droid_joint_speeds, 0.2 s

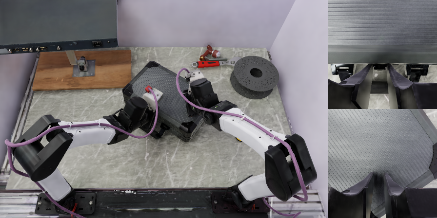R joints 30 81 51 -14 9 8, 333 -138 118, 70 22 -68, 30 -95 0, 15. L joints -46 95 46 15 -8 -6, 317 9 72, 67 -50 -55, -59 -81 1, 23. Camera -180 -10 958, 51 -3 -86, -1 -100 2

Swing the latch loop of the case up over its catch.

[0.00, 0.00, -0.01, 0.02, 0.01, -0.01, 0.83, -0.01, -0.07, -0.01, -0.10, -0.01, -0.02, 0.75]
